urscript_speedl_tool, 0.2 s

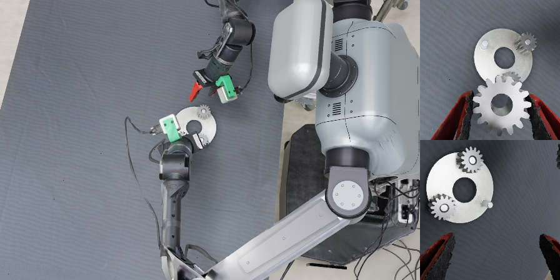R -19 1235 517, -41 82 -40, -71 -57 -42, 68. L -71 1242 380, -1 84 54, 92 -20 32, 42. Camera 1408, 0 96 29, 100 0 0

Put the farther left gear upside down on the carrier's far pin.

speedl(in_tool([0.011, 0.035, -0.043, -0.36, -0.13, -0.60]), a=5) # right
rq_move(65) # right
speedl(in_tool([0.066, 0.039, -0.033, -0.27, 0.07, -0.41]), a=5) # left
rq_move(178) # left
